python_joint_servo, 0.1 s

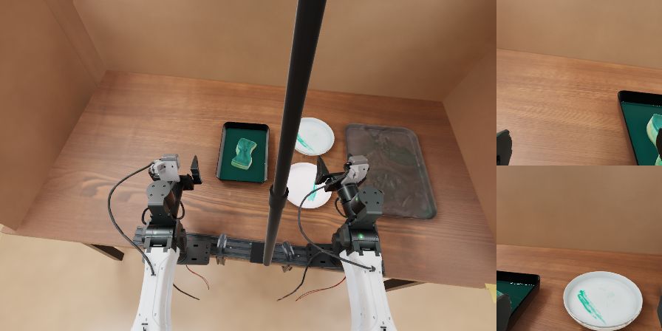R joints -1 1 1 1 -11 4, 242 -219 210, 98 18 0, 18 -98 -6, 95. L joints 3 0 0 -7 3 -6, 243 249 178, 99 -2 -12, -1 -99 11, 95. Camera -185 49 870, 52 -1 -86, 2 -100 2
right.servo_j([-0.013, 0.025, 0.015, 0.015, -0.194, 0.064])
right.gripper.move(0.095)
left.servo_j([0.045, 0.000, 0.000, -0.120, 0.055, -0.096])
left.gripper.move(0.095)

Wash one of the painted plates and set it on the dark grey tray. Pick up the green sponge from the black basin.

right.servo_j([-0.018, 0.038, 0.032, -0.011, -0.197, 0.058])
right.gripper.move(0.055)
left.servo_j([0.009, 0.055, 0.014, -0.099, 0.018, -0.098])
left.gripper.move(0.078)
